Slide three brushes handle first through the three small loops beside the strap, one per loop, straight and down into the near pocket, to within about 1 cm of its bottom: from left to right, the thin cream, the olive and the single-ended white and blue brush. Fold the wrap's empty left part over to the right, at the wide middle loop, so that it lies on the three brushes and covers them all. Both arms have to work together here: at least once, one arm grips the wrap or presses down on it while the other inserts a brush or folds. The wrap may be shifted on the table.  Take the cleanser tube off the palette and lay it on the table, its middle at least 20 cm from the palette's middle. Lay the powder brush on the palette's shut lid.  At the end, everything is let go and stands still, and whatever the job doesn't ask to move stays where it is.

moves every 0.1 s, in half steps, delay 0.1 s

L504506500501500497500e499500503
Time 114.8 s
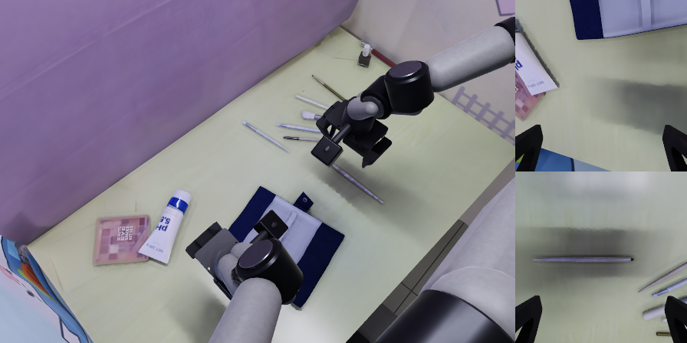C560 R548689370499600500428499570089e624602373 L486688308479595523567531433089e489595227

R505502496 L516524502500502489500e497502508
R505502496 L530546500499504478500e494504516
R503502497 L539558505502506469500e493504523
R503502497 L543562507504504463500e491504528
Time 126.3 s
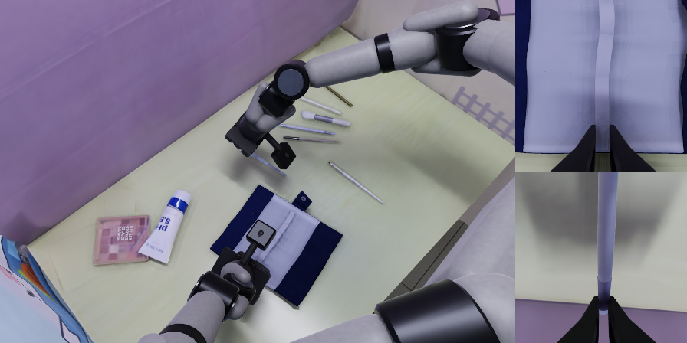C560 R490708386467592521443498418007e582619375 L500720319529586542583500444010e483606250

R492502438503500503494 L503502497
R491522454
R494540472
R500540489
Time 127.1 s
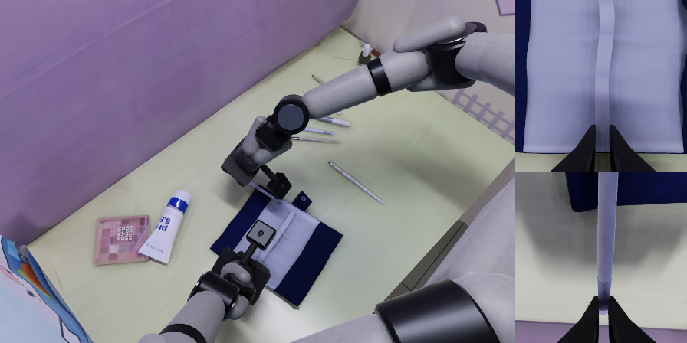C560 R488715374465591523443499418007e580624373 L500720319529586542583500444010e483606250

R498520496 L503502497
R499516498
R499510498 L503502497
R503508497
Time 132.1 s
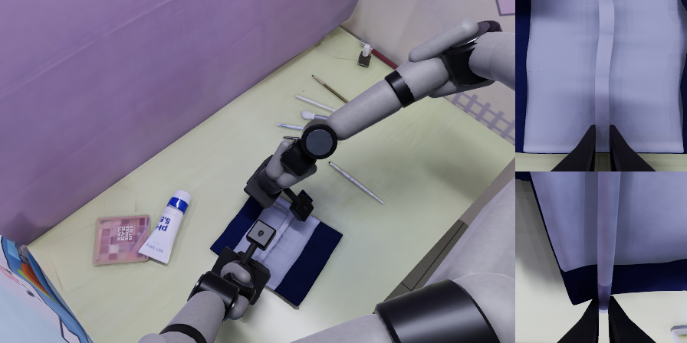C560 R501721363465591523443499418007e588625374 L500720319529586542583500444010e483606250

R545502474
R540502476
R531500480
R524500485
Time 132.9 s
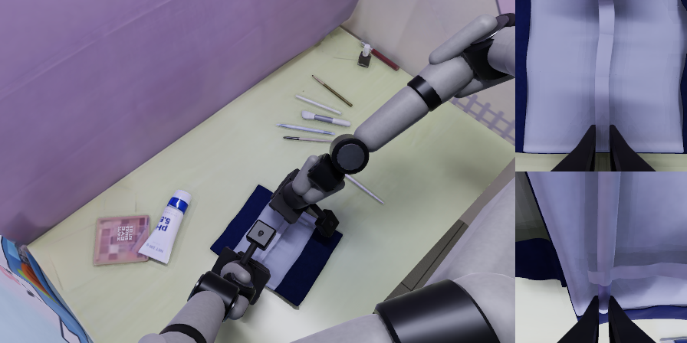C560 R512721355465591523443499418007e596623375 L500720319529586542583500444010e483606250

R512502493
R510502493
R511502495
R513502494
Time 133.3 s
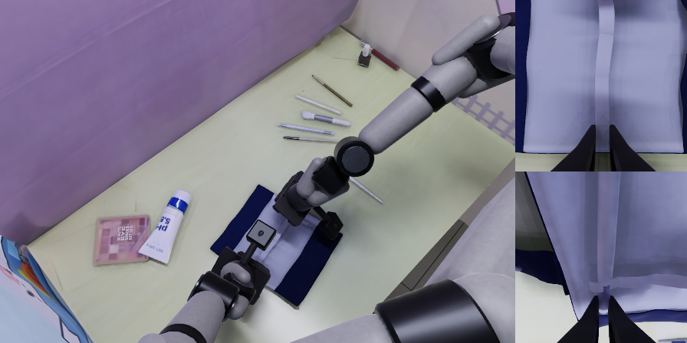C560 R514721354465591523443499418007e597623375 L500720319529586542583500444010e483606250

R511504495 L501502497
R505504498
hold
hold
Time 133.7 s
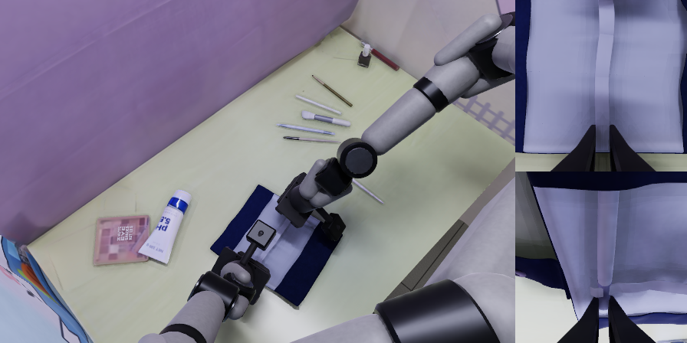C560 R515721353465591523443499418007e598623376 L500720319529586542583500444010e483606250

L503502497
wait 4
R505500498 L501502497
R508500494
R507500495
hold
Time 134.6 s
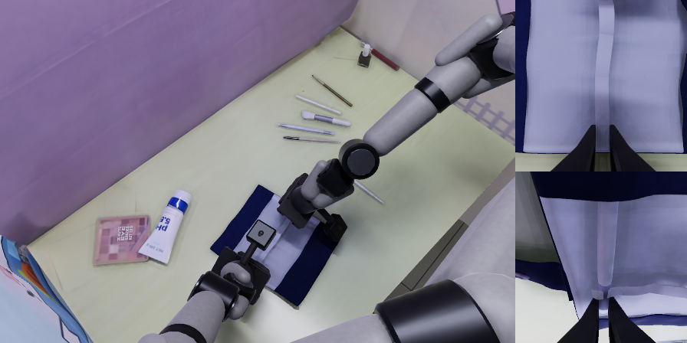C560 R516721353465591523443499418007e598623376 L500720319529586542583500444010e483606250

hold
L503502497
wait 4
R502502499499500498514
R502500499499500498507
R500500500500500500506
hold
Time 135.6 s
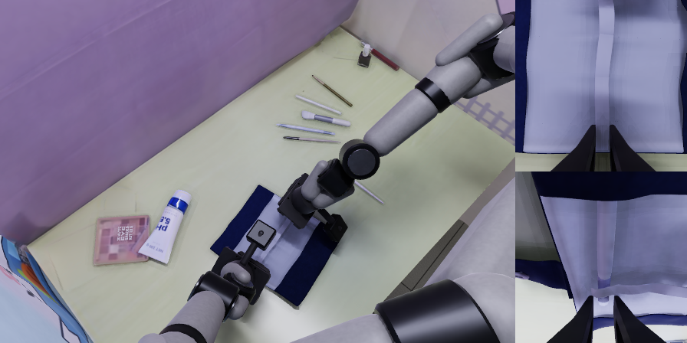C560 R516721353465591523443499418015e598622376 L500720319529586542583500444010e483606250

hold
hold
R500462515499502498522
R501424528499504498522
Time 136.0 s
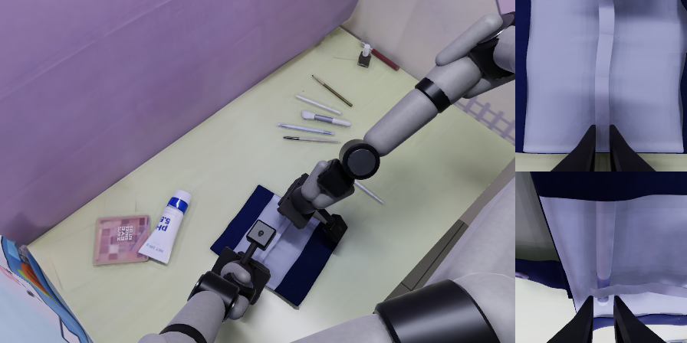C560 R517721352466591523443499418018e599621376 L500720319529586542583500444010e483606250

R507430556499506498513
R510456578502508499500
R522478580499508498500
R523486573497506499500
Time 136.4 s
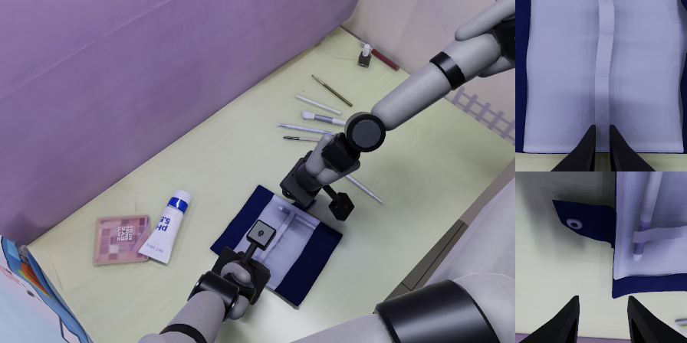C560 R520711362470593523440500420035e603613376 L500720319529586542583500444010e483606250

R516488576497506499500
R517490578
R510492552498502501500
R510492552498504501500
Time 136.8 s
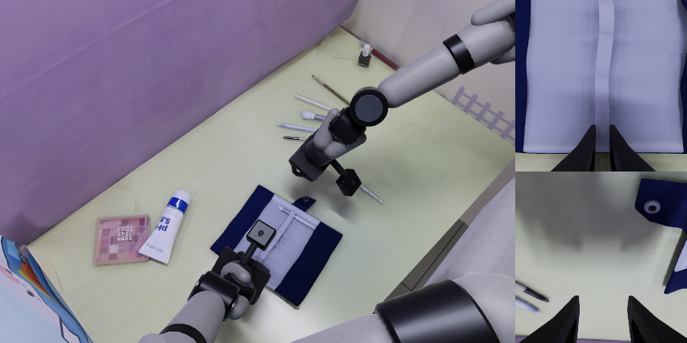C560 R526711375473594523437501422035e607609376 L500720319529586542583500444010e483606250

R512492562496504502500
R516490576498506501500
R512492558
R509492551498504501500
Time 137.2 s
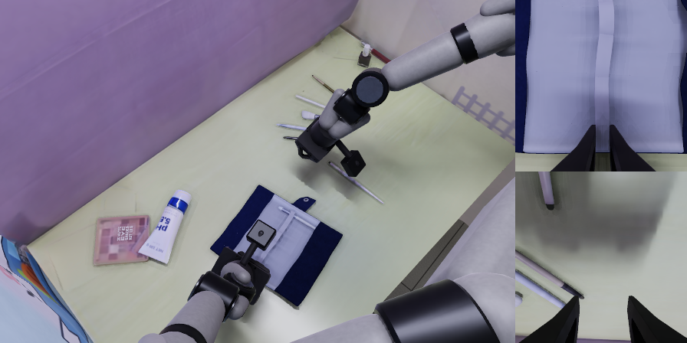C560 R530711387476594523434501425035e609607376 L500720319529586542583500444010e483606250

R512492558496502500500
R516490576497506499500
R510492552
R508492549499502503500
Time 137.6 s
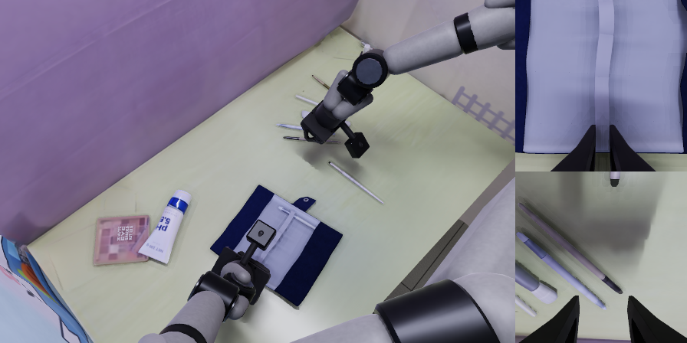C560 R534711398478595522432501427035e610606376 L500720319529586542583500444010e483606250

R512492556496502502500
R517490578498506501500
R511494550
R510498543496502500500
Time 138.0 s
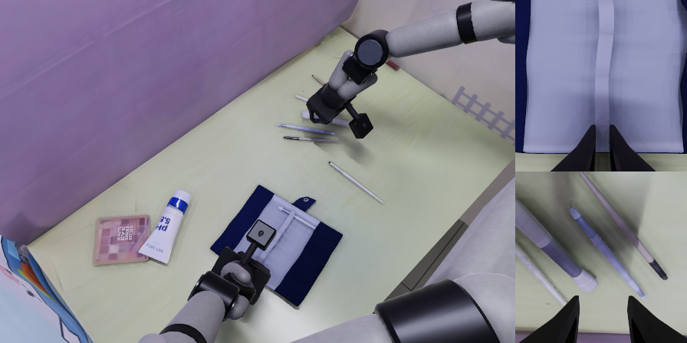C560 R539710410480595522429501429035e609606376 L500720319529586542583500444010e483606250

R511500550494502501500
R515494574498504501500
R509496546
R510502542497502499500
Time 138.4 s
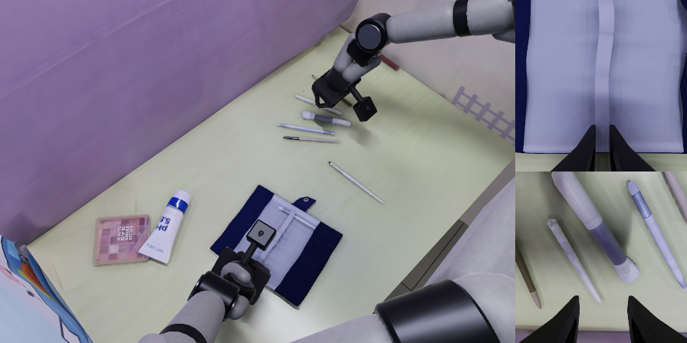C560 R543710422482596521427501431035e607608377 L500720319529586542583500444010e483606250

R507504545494502501500
R513500564497506499500
R509500540
R502512525
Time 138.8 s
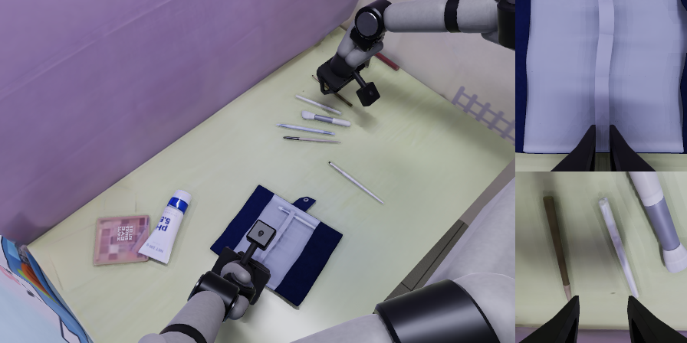C560 R547710432485597521425502434035e602611378 L500720319529586542583500444010e483606250

R495518518495498502500
R502520523
R499516518
R497512512497502503500
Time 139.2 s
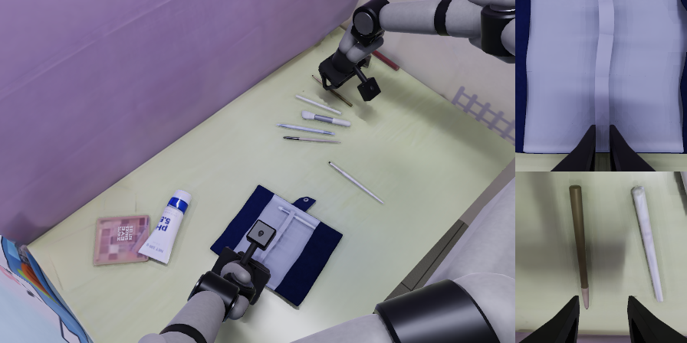C560 R549713438485597520425502434035e598615378 L500720319529586542583500444010e483606250

R492508506
R494506507
R497504508
R495504504
